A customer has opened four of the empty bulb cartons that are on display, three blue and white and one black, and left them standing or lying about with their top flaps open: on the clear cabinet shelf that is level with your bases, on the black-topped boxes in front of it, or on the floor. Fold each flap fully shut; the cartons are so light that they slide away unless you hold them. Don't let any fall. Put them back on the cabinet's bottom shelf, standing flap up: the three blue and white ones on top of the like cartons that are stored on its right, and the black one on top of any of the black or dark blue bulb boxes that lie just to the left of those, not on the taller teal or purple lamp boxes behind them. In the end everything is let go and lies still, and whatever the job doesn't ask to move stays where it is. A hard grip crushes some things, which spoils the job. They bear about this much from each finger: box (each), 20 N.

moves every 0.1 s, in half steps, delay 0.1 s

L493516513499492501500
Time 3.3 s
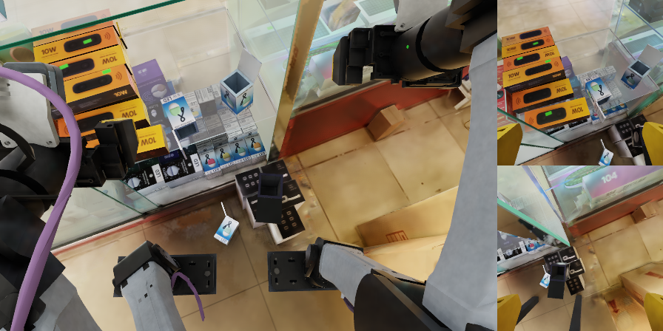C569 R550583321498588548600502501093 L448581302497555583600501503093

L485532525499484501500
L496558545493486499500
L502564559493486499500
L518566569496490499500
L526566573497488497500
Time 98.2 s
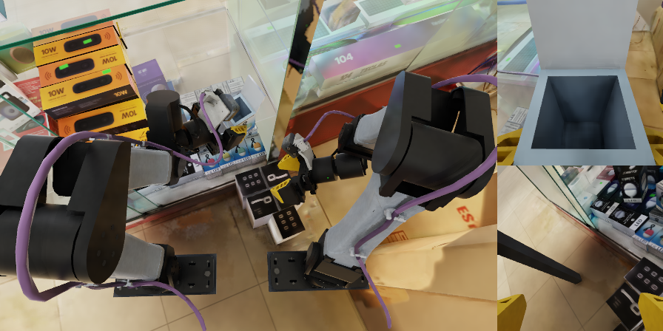C569 R520658303413550499526546585085 L500640334574537556556511418057

R493470499495504512500 L511534417557540515500
R494466500499504510500 L505556445548534519500
R494470500498504509500 L508564483543528524500
R494474500499502507500 L507564510544524526500
R496474502499502507500 L515570519541524527500
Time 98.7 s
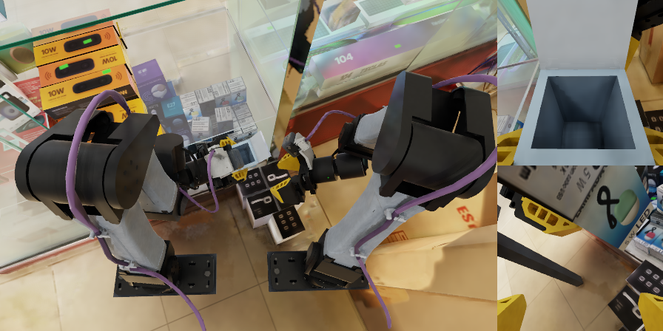C569 R519657303412548499525547585085 L501657317580538546537528411057

R497474500497502506500 L519578523535522527500
R497474500497502506500 L520566516523518519500
R496476499497502506500 L519552509512512511500
R497480500 L512520514510508504500
R497486500 L508500515510506501500
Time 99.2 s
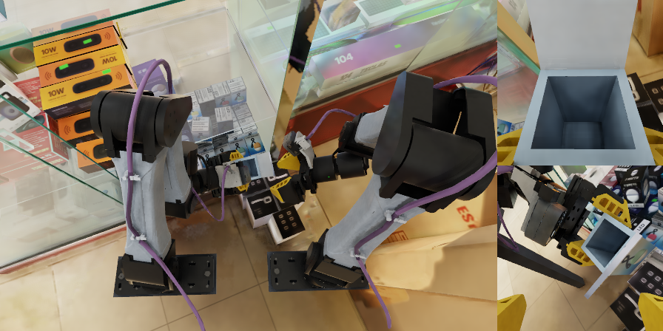C569 R519655303412547499525548584085 L504674316579547539524535410057

R499492501 L505490515511504500500
L503490511511504500500
L503490511510504498500
L505490510510504498500
L505490510508504500500
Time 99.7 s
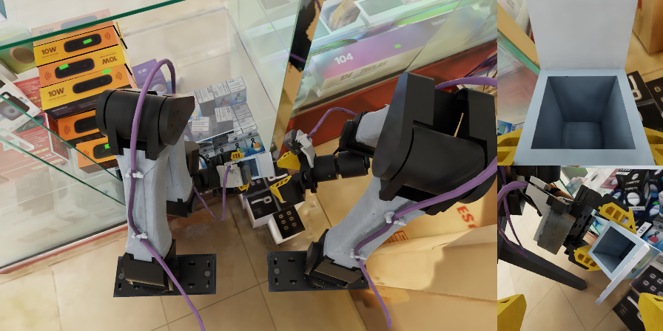C569 R519653303411546499525549584085 L504675317579547540523537410057

L503492506506504500500
L503494503
L503494500
L501496499
L501496499
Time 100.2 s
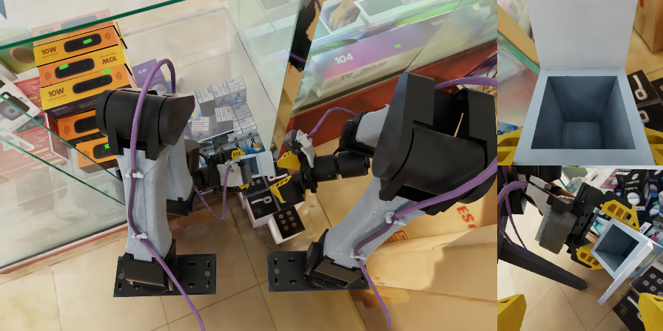C569 R519653303411546499525549584085 L505674318579546540522540411057

L501496499
L501496499
L501496499
hold
hold
hold
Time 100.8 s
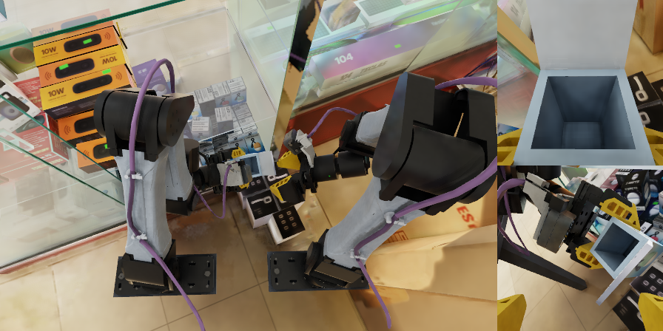C569 R519653303411546499525549584085 L505673319580545540521541411057

hold
hold
hold
hold
R490498505501504499500
R478496509501510496500
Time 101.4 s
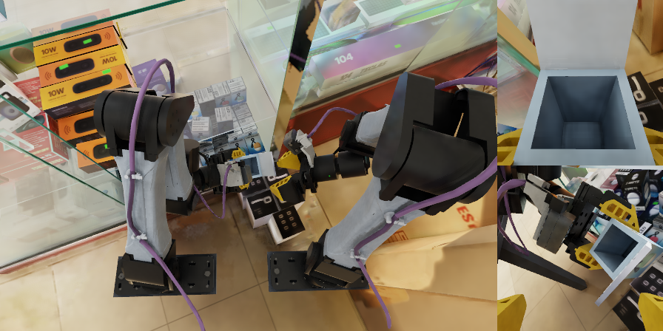C569 R519653303411546500525549584085 L505674318580546539521540411057

R465490506500510497500
R452490496494510500500
R447490492493510502500
R447488489493510505500
R449492491496508504500
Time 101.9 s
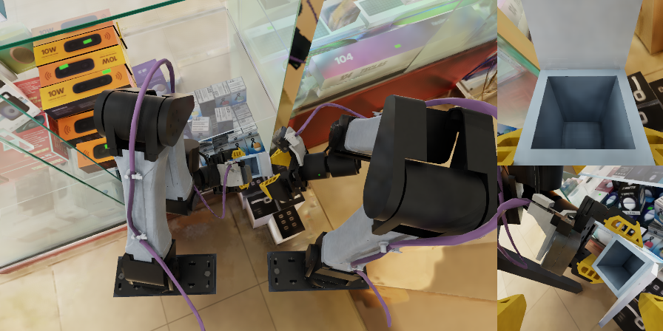C569 R512650304413549504529545585085 L505674318580546539521540411057

R449496494497506506500
R455504496497504506500
R459506497499504507500
R464518497496504504500
R470526494494502503500
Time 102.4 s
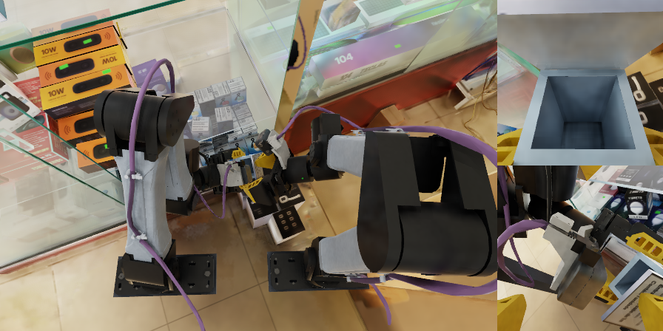C569 R504650302413549504529545585085 L505674318580546539521540411057

R474530498497500500500
R482534502
R487540502
R489544503
R490544505
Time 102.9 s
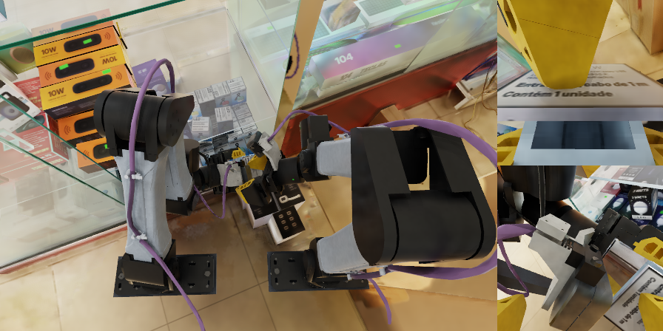C569 R500653302413549503528546584085 L505674318580546539521540411057

R490542505
R494538500497500497500
R494534495494500497500
R495528493 L503496500
R497524492 L503494500
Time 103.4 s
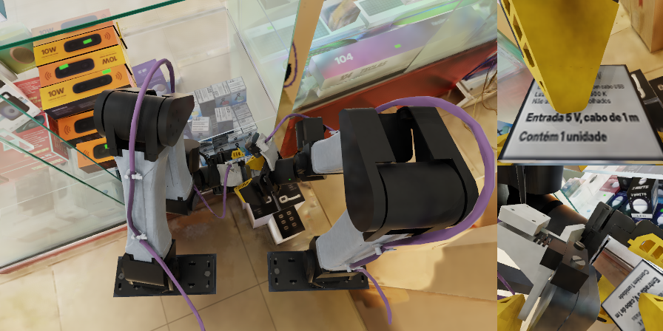C569 R499657303412548502528546584085 L504675318579547540522539410057

R498522493494500497500 L504492498504502496500
R498522493494500497500 L506492500504502496500
R504508487 L506492500504502496500
R509492481496496499500 L504492498504502496500
R515484478 L506492500504502496500
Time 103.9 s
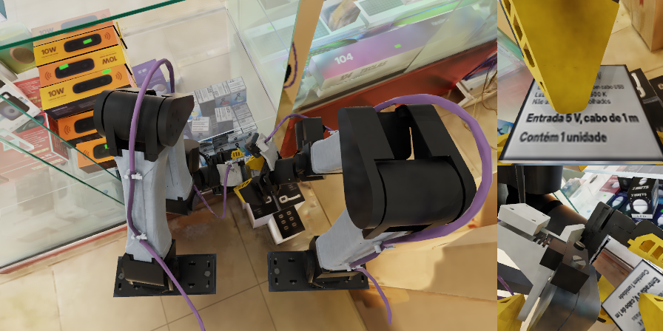C569 R499657303412548502527546584085 L504675318579547540522539411057

R517478472494496500500 L503496497
R519478474494498500500 L498506496
R517476475 L495514493492496503500
R519478491497500500500 L493520493489496506500
R523484499499504501500 L493520493489496506500
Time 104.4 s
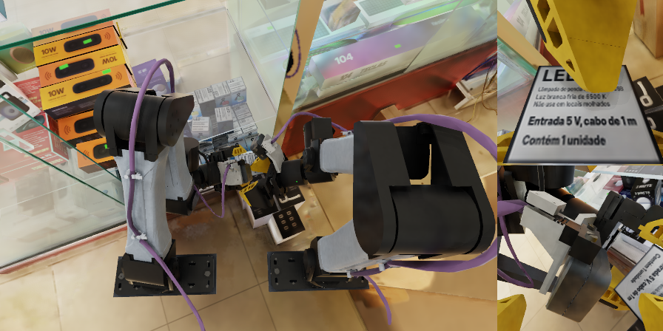C569 R502653300413548501527547584085 L506671319582541540521544413057

R516494501 L493520493490496505500
R507498495 L493518493490496505500
R500498494 L494516495493496505500
L494514497493496505500
L494510500496496504500
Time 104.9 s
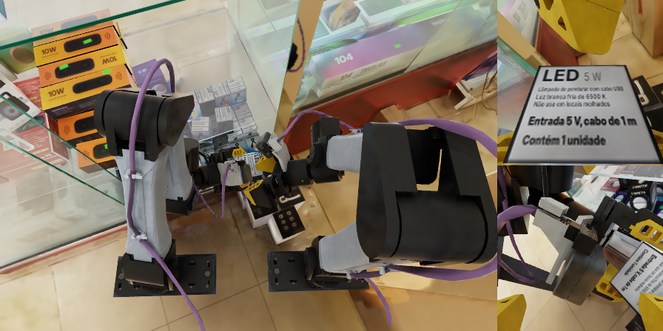C569 R505651301413548502529548583085 L505672319581543539521541411057

L497506500
hold
hold
hold
R528518496493512499500
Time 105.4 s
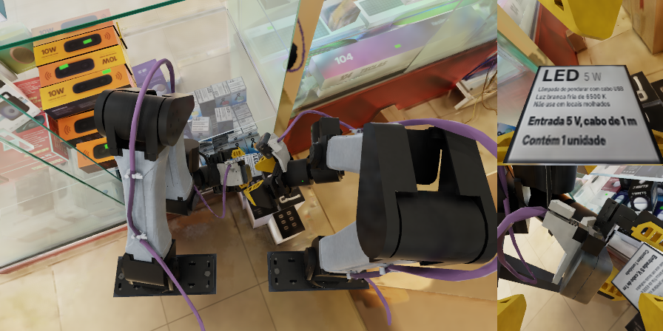C569 R505651300413548502528548583085 L505674319580545540522540411057

R556538492486526495500
R591554519484544491500 L490524529493474507500
R611566536483554489500 L480550557485446516500
R593562531483546489500 L477576569481432521500
R572550525487534491500 L477578584488426522500
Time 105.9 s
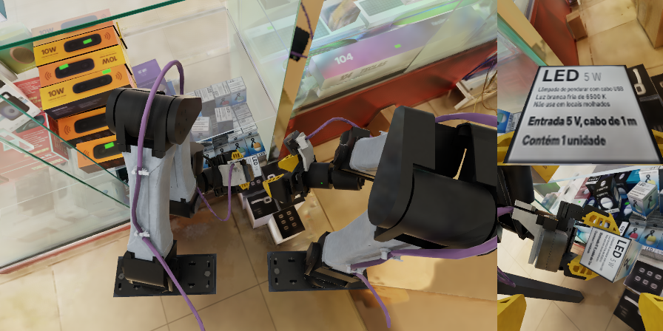C569 R519656306416549522549552570085 L504681319572554544530533410057

R540534515491518492500 L473572597498422520500
R522526509493508493500 L470566600504420520500
R512522505494504495500 L466554605511418515500
R509522502494504495500 L461546605516416509500
R507516501495502493500 L456538598519414503500
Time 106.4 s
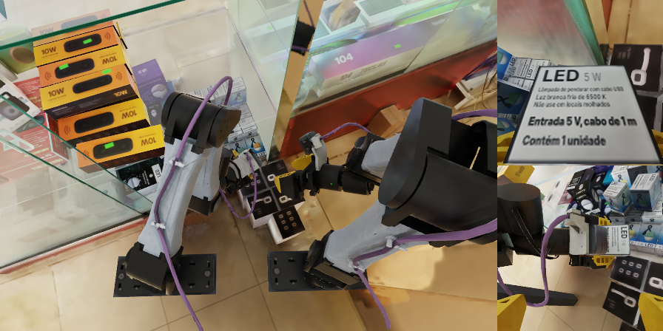C569 R525659308419551529556553564085 L502698330544568559555532423057

R506510500498500493500 L451532588523414499500
R504508498497500494500 L448522577524414492500
R504506498 L446518567526416486500
R504506498 L440518553526416483500
R504506498 L437520542525418482500
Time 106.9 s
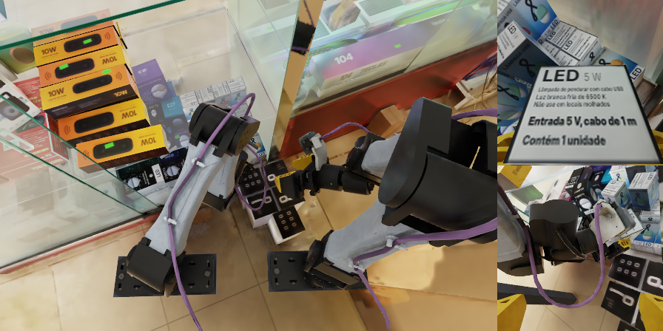C569 R525659308420552529557552564085 L494710344508563577585536462057

R504506498 L435514532526420478500
R503506500 L433510528527420473500
R503504500 L427510520529420472500
R503504500 L424512514529420472500
L422514507530422473500
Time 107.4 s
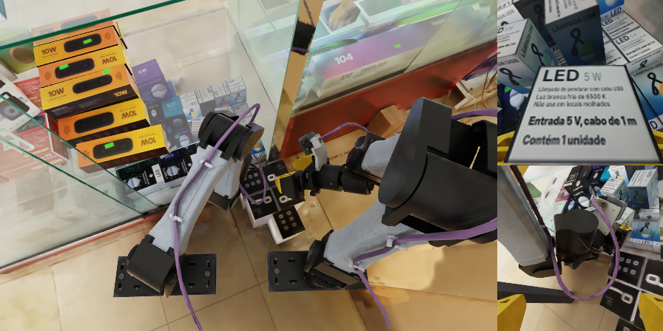C569 R526660308420553529558552563085 L484715349480555581597524507057

L422516505531422475500
L427518503530430479500
L432518503528436482500
L452508508524456489500
L469500513518472498500
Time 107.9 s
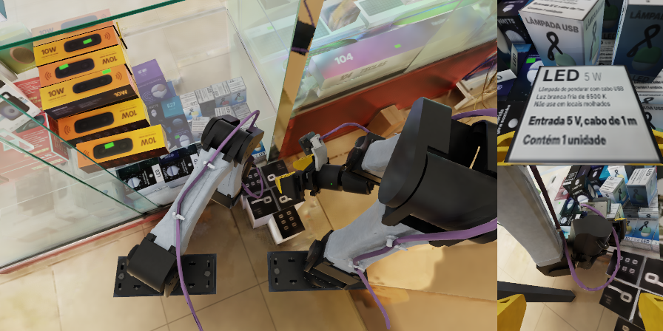C569 R526660308421554529558551563085 L475720349460549577590505544057

L476494511514482502500
L479492508510486504500
L480492504507488504500
L480492504506490505500
L480492504506490505500
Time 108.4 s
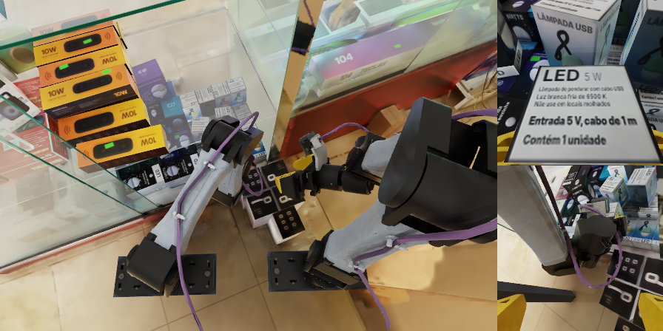C569 R526660308421554529558552563085 L474721350457547577587500549057

L480492504506490505500
L483492504506490505500
L486494503504494504500
L492496503
L496498502
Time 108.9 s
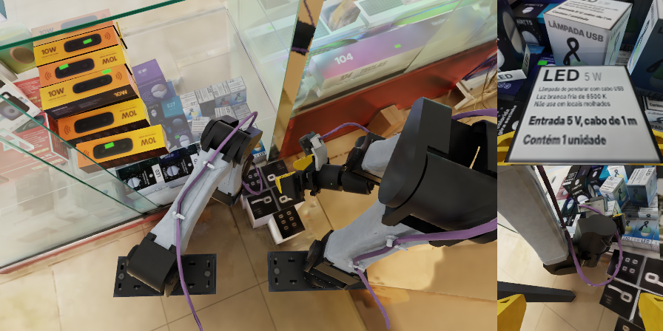C569 R526660308421554529558552563085 L472720351453544576585501552057

hold
L504496504
L504496504
L504496504
L503498503
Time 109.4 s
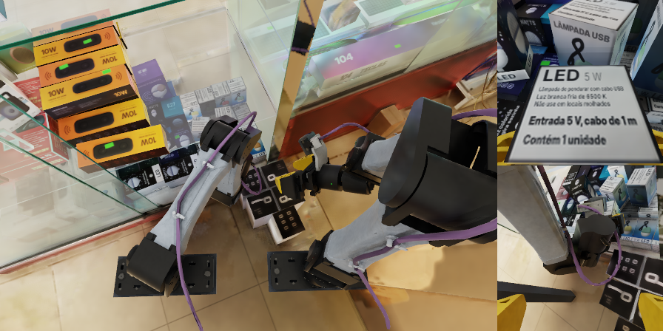C569 R526660308421554529558552563085 L471720350452544576585501553057

L504498501
hold
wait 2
L506510497
L510520495
L508528494
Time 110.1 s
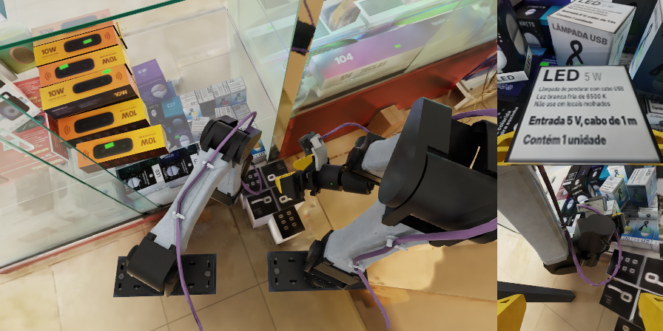C569 R526660308421554529558552563085 L471720351452543576585501553057

L505532491
L505526491
L504520493
L503510494500500500525
L503508494499500499525
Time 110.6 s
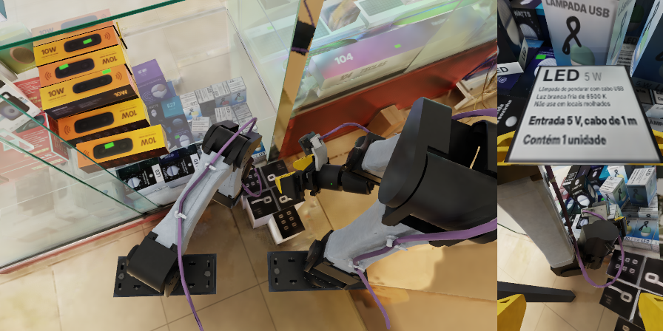C569 R526660308421554529558552563085 L472725351452543577585501552063

L503506494499500499514
L503506494
L503506494
L503506494
L508488494496502496500
L514468494493504493500
L515450492490504493500
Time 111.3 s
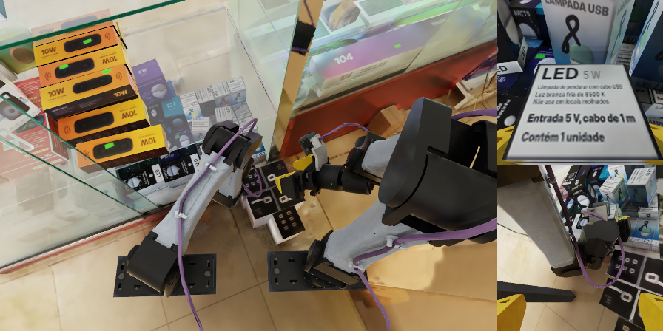C569 R526660308421554529558552563085 L472725350452544576585501552081

L519432503491504492500
L523424519497504489500
L521426519497504489500
L515442514494504492495
L507454510493504493495
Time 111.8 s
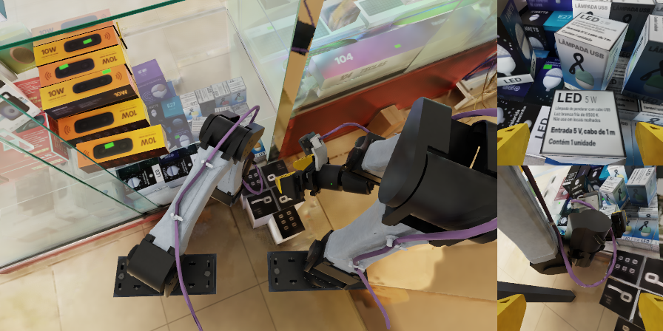C569 R526660308421554529558552563085 L472713349453546575585501553081

L509466519495504493494
L515472530500506494494
L506488520498502496494
L493504507496498499494
L495502506496498499494
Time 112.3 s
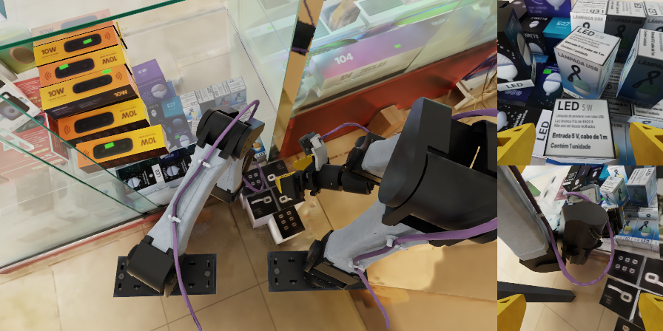C569 R526660308421554529558552563085 L473710349454547575586500552070

L493502505494498500494
L493504502494498500494
L493504502494498500494
L494502503494498500494
L493502502494498500494
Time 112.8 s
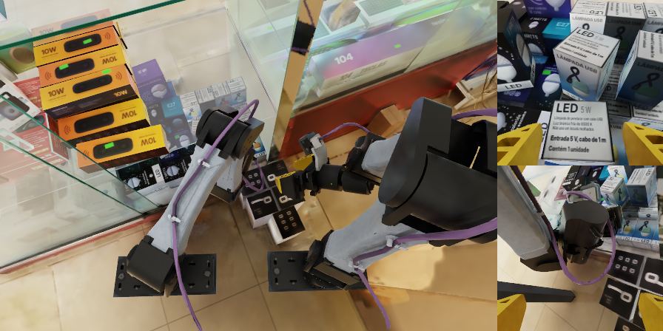C569 R526660308421554529558552563085 L473710350454547576585500552061

L496502502496500499494
L499498504499500499494
L505496507500502497494
L506494505500502497494
L507494507501502496494
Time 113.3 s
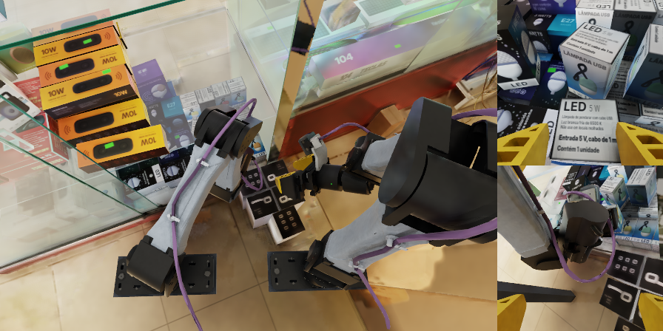C569 R526660308421554529558552563085 L471711349452548573585503553049

L507494507503502497494
L506492508503500497494
L505492507504500498494
L503492506503500500494
L503496503501500499494
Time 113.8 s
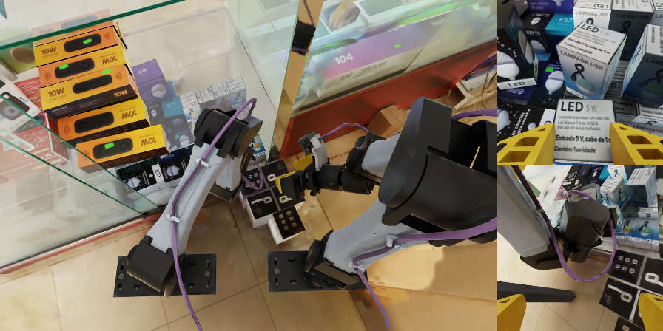C569 R526660308421554529558552563085 L472711349453549574585502553038

L501496501501500499495
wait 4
L500508500
L499516501
L500524503
L499532504
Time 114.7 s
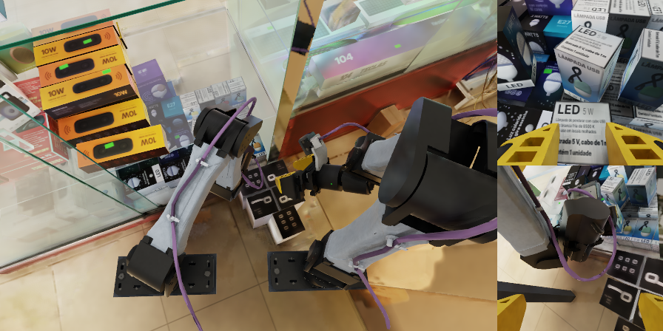C569 R526660308421554529558552563085 L472710351454548574585500553033

L493538496
L487544485493500505500
L483544477492500506500
L485538478493500505500
L488532481493500505500
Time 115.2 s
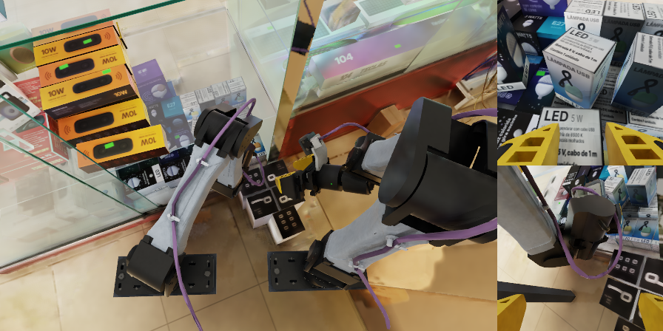C569 R526660308421554529558552563085 L473711353454547575585498553033

L488530481493500505500
L486514474495498506500
L486496465495494506500
L488484457496492507508
L494470456499490504508
L511460456504492504535
